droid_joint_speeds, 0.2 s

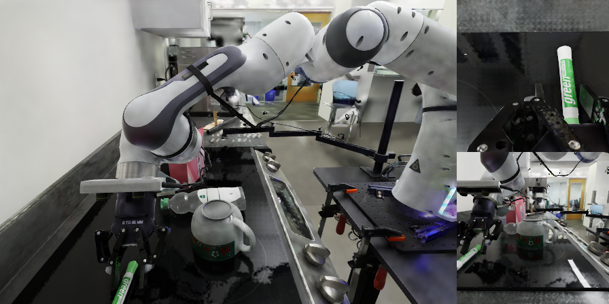R joints -7 66 21 -65 31 125 71, 744 228 21, -3 70 -71, 100 1 -3, 48. Camera 573 511 403, -3 -91 -40, -100 4 0

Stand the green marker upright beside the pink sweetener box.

[0.00, -0.01, 0.00, -0.01, 0.00, 0.01, 0.00, 0.45]
